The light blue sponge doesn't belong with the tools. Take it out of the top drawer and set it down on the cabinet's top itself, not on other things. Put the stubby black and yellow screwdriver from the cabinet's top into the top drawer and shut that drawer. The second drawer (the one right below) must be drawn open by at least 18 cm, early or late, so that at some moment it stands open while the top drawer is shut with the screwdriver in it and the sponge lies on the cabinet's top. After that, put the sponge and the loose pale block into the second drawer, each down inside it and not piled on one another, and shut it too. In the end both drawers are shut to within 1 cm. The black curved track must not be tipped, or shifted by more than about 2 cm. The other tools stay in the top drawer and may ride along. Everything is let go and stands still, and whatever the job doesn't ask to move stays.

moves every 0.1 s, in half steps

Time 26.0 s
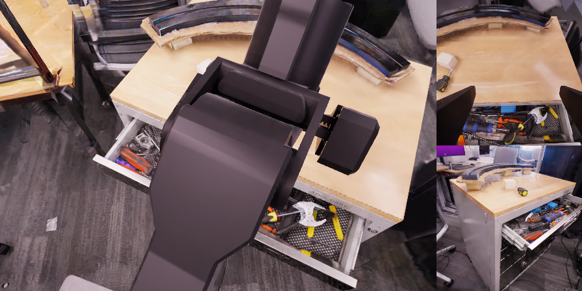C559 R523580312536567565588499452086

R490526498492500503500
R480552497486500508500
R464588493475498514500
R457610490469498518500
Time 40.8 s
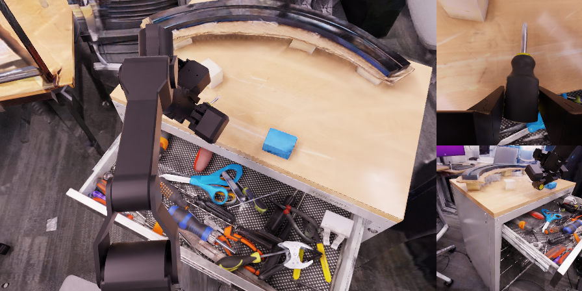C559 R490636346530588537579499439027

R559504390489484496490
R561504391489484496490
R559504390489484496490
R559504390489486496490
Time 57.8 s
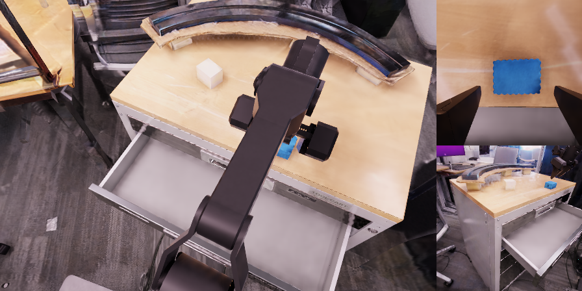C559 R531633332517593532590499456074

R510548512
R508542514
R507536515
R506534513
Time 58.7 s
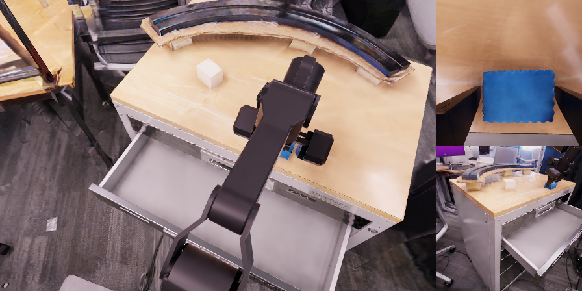C559 R533644335516593532590499457074

R500498500500498500494
R499500502500500500489
R500500500500500500489
R500500500500500500489
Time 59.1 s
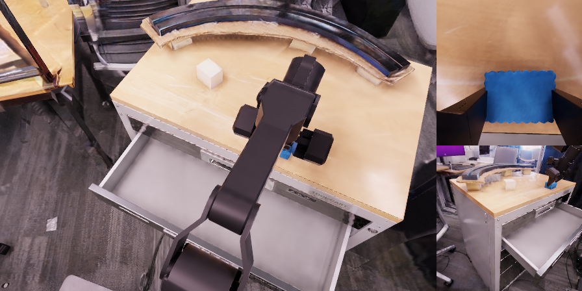C559 R533643336516593532591499458054

R500500500500500500490
R500500500500500500494
R500500500500500500492
R497476497500500500489
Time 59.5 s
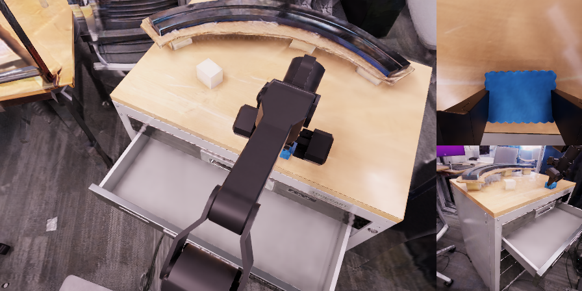C559 R533643336516593532591499458050

R497452490500500500494
R480446458500500500489
R463452428500502500494
R451474404500502500494
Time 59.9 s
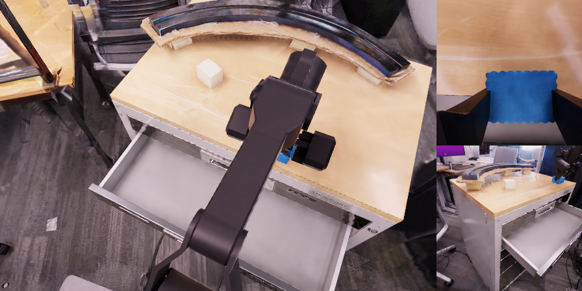C559 R528633326516593532590499457049

R446492396500502500494
R444518393500504500505
R447530397
R463568424
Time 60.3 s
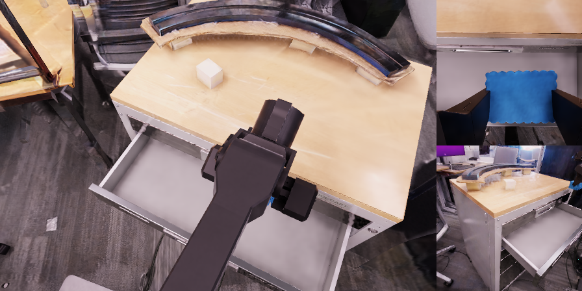C559 R518637305517593532589499455049

R475598452500502500500
R492618482
R501618498
R502622505
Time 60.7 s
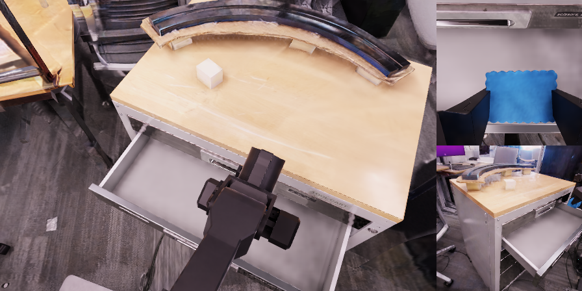C559 R516659301517593532589499455049

R502622505
R502622505
R502618505
R502596505
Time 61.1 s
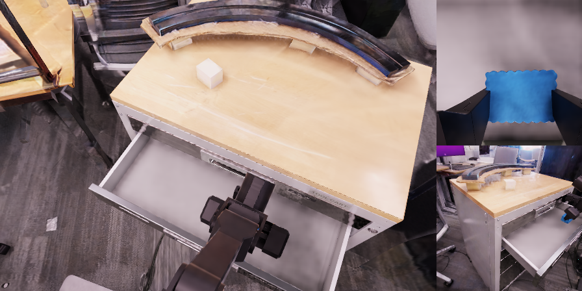C559 R516683301517593532589499455049

R504574506
R504554506
R503546503
R502526501
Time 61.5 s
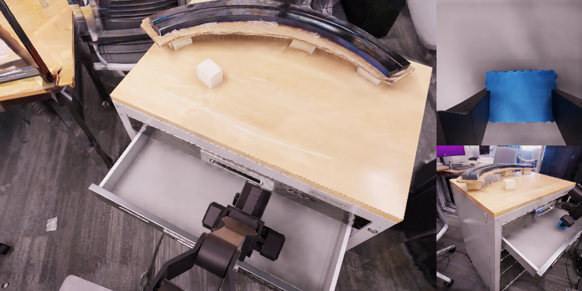C559 R516694302517593532589499455049

R500508500
hold
hold
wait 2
R500500500500500500525
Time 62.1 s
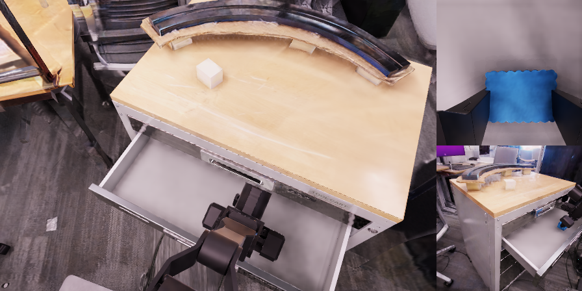C559 R516694302517593532589499455054

R502498501500500500525
R500500500500500500515
hold
R498478495
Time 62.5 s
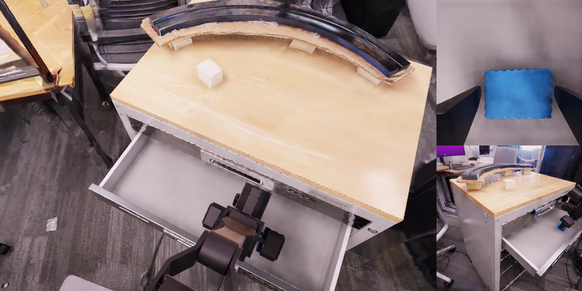C559 R516693302517593532589499455074

R498452495
R487420501504502500500
R476400508507504498500
R462392522513508499500
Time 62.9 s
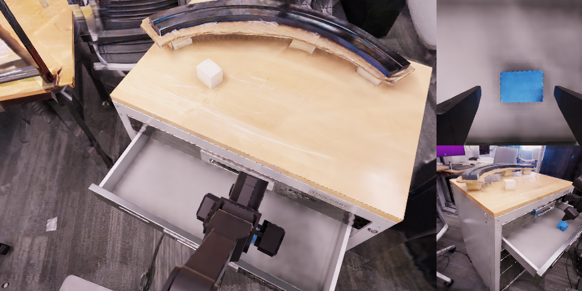C559 R513677303518592535588500453074

R456392530516510498500
R451394533518510498500
R451394533518508498500
R453396540520510499500
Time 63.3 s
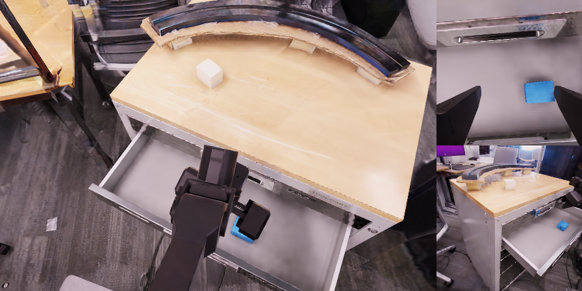C559 R504656311523587545585504448074

R452398546519510496500
R456410565518510498500
R462420582518510498500
R473442599516508498500
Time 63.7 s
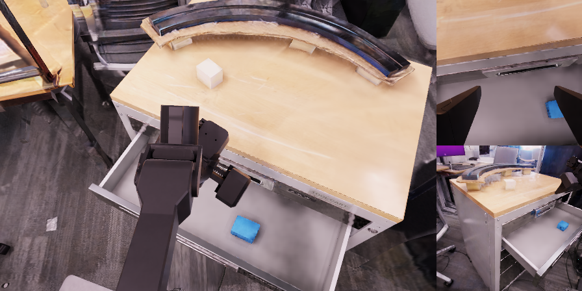C559 R496639325528580553582509443074

R478458609514508497500
R486474617511506498500
R491482621511506500500
R492488621511506500506
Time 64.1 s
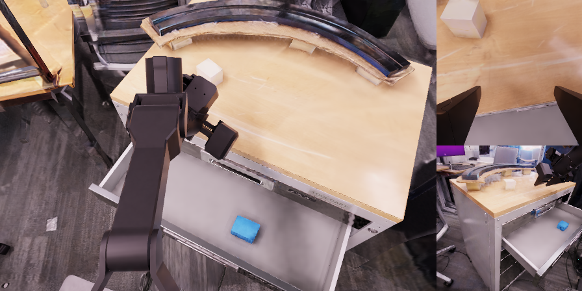C559 R492635349532575558580512441075

R492488621511506498506
R492488617511506498506
R491486614511504500500
R494490590507504498500
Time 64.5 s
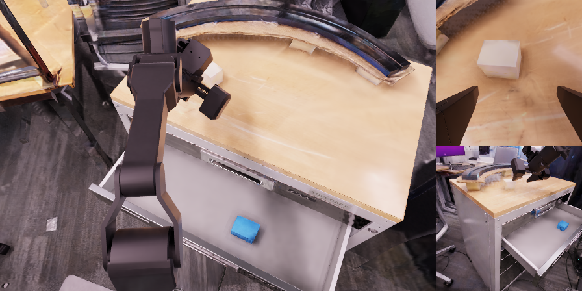C559 R490633372534570562578516439080

R494494566504502500500
R501496532
R501500509
hold
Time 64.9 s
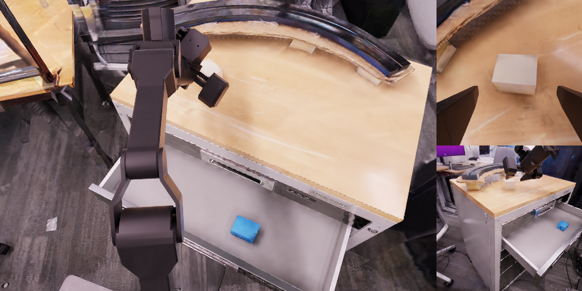C559 R490633378535569563578516439080

hold
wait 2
R508514514500502500500
R518530526500504500500
R520534531
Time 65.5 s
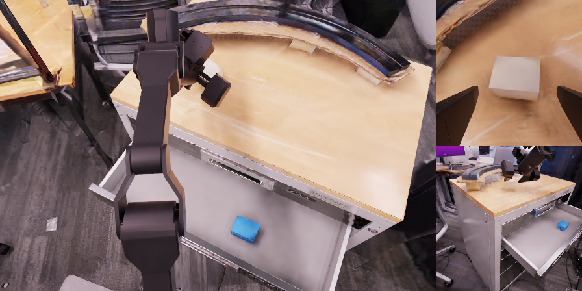C559 R492637381536570562577516438080

R519532529
R515526527
R513524527
R507514515
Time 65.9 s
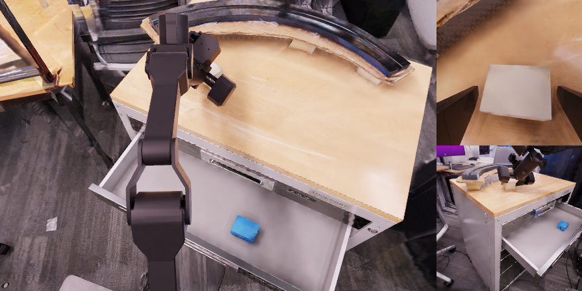C559 R495642386536570562576516437080

R502502505
hold
hold
hold
R500502500500502500460
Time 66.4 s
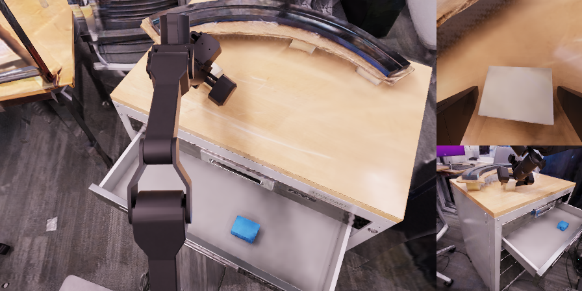C559 R495642386536569562576517437073

R500500500501502498460
R500500500500500500460
R501502498500500500460
R500500500500500500460
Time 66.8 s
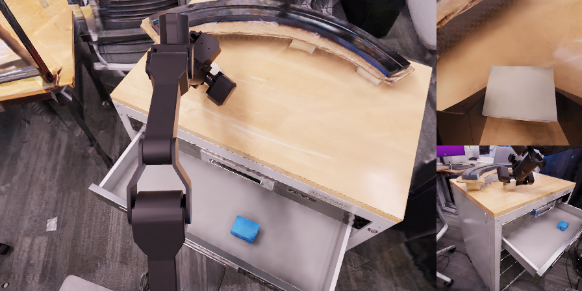C559 R495642386536569563576517437052

R500500500500500500460
R495476490
R491452479
R483450438497492497490
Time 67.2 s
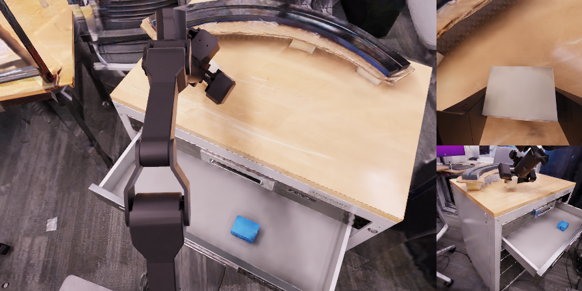C559 R494637383536570562577516438052

R479458402494484493490
R482478380492478493490
R484492372490476492490
R483498370491476490490
